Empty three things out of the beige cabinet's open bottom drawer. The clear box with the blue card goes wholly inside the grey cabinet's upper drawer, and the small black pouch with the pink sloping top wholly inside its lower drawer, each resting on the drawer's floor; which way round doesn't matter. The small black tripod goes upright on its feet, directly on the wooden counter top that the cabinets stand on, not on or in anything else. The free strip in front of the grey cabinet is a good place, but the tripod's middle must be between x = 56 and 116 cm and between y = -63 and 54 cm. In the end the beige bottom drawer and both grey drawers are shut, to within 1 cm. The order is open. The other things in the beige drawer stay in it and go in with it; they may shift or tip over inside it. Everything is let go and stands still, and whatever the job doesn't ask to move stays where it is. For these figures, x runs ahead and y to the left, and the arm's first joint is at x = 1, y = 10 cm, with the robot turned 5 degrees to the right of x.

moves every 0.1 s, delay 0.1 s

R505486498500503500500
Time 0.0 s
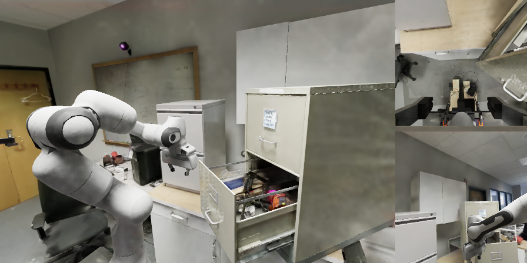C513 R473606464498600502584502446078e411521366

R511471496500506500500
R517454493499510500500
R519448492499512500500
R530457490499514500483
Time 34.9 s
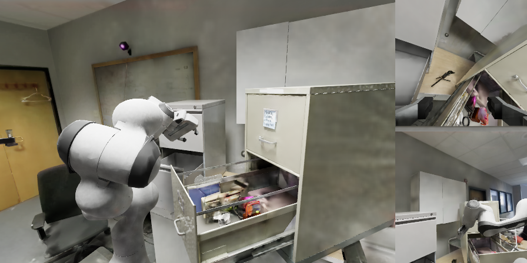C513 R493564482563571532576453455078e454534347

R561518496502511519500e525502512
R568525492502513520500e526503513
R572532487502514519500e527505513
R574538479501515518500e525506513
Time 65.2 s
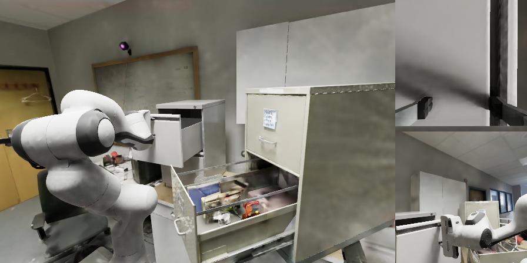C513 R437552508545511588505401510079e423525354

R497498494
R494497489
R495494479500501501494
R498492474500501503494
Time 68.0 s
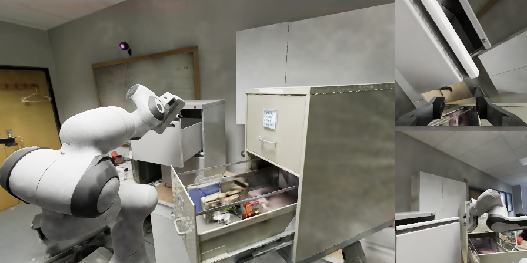C513 R477544479548559564570430512045e432542334

R540553476485519525500e479479521
R536555470485520529500e480478525
R529555465487520531500e481478527
R520553462488520533500e483478530
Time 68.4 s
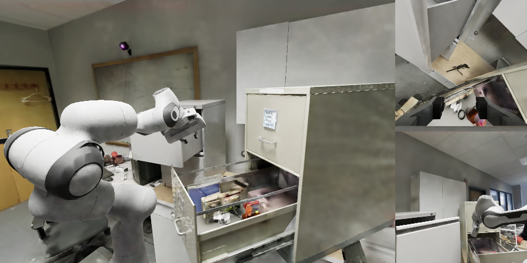C513 R493567467533587535594465498045e423534343

R511549461490520535500e486479532
R504543463493520537500e490479534
R497535467497520537500e494481534
R493526472500519536500e497483533
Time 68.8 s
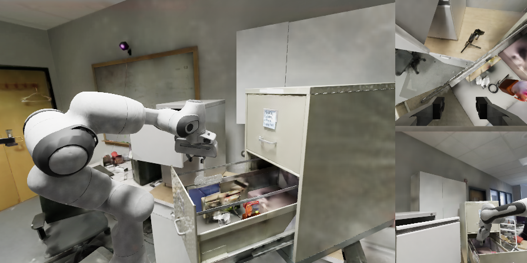C513 R496588451490598519594515469045e418526355

R492518478504518535500e501485532
R493509484507518533500e505486530
R496503489509517530500e507488528
R499497492511516526500e508490524
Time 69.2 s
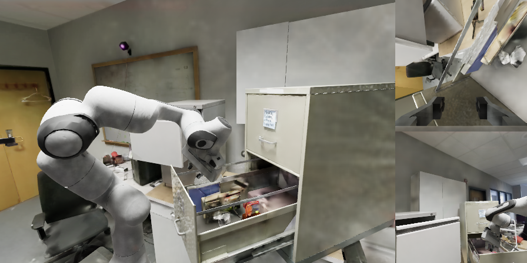C513 R492595441451580533562559449045e418520367

R503493495512515522500e510492521
R506492495512513519500e510494518
R508491497511511515500e511495515
R509492497510509511500e510496512
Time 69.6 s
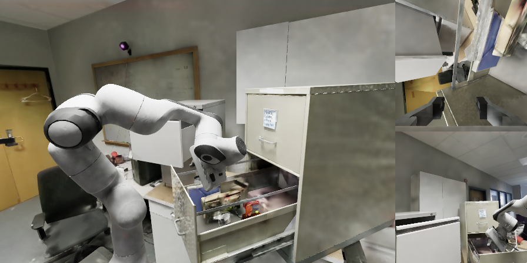C513 R493592439439554557528583451045e421517375

R507493498507507508500e507498508
R504496498504504505500e504499504
R503499500e503499502
hold
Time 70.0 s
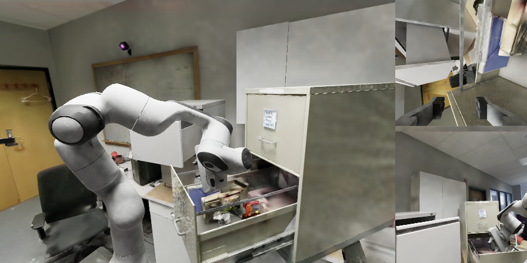C513 R495589438439543567515589457045e423516378

hold
hold
hold
hold
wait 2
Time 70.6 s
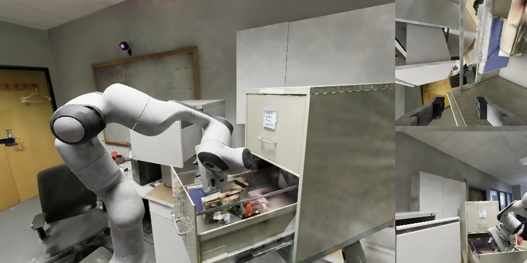C513 R495589438439543567515589457045e424516378

hold
R498514505
R497528510
R495538514
R496535513
R497526510
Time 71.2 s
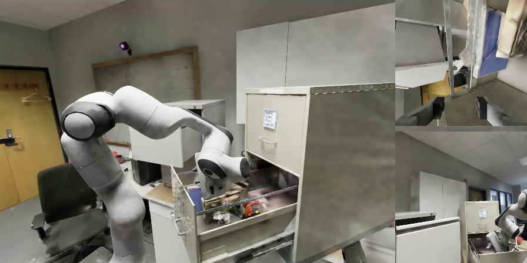C513 R494601442439542567515589457045e429515382

R497527510
R496531512
R496529511
R496524512
